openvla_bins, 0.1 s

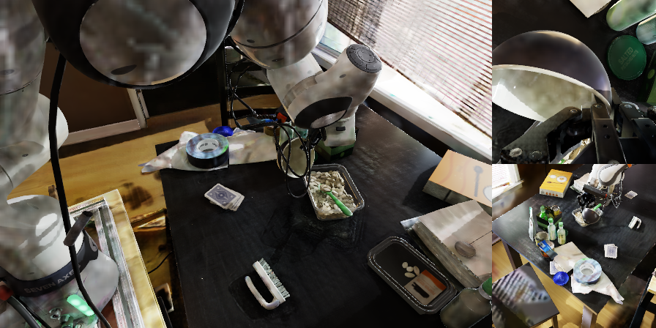R 180 -50 784, -7 39 92, 61 -71 35, 9. Camera 631, -2 -76 -65

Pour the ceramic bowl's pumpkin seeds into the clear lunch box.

123 129 131 114 132 122 1
